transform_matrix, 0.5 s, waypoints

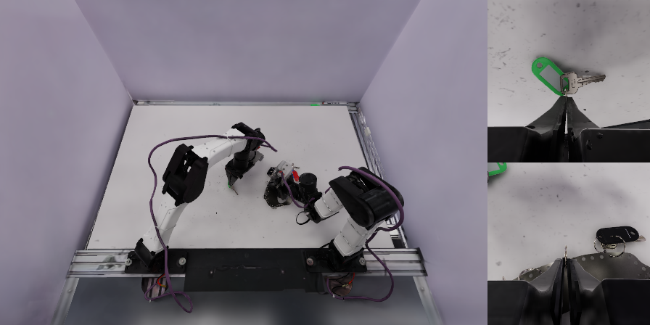R 289 -104 22, 60 71 -35, 76 -65 0, 2. L 289 52 43, -11 11 -99, -67 -75 -1, 3. Camera -110 11 854, 52 -1 -86, -1 -100 0
right matrix: 0.231 0.762 0.605 0.289 0.266 -0.647 0.714 -0.104 0.936 -0.004 -0.352 0.022; gripper: 0.002
left matrix: 0.738 -0.666 -0.109 0.289 -0.657 -0.746 0.109 0.052 -0.154 -0.009 -0.988 0.043; gripper: 0.003

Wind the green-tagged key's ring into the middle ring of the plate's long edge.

right matrix: 0.231 0.762 0.605 0.289 0.266 -0.648 0.714 -0.104 0.936 -0.004 -0.352 0.022; gripper: 0.000
left matrix: 0.737 -0.665 -0.120 0.278 -0.655 -0.747 0.115 0.057 -0.167 -0.006 -0.986 0.035; gripper: 0.000
